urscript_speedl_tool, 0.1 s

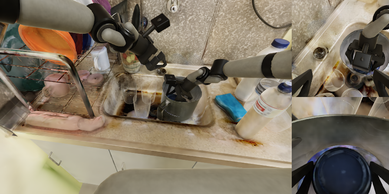R 121 490 459, -58 81 -9, -12 2 99, 82. L 46 270 470, 64 63 45, 44 18 -88, 89. Base. Camera 462, 1 72 70, 100 -1 0

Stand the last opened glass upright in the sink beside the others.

speedl(in_tool([0.000, 0.000, 0.000, 0.00, 0.00, 0.00]), a=5) # right
rq_move(62) # right
speedl(in_tool([0.000, 0.000, 0.000, 0.00, 0.00, 0.00]), a=5) # left
rq_move(1) # left
set_base([0.000, 0.000, 0.00])
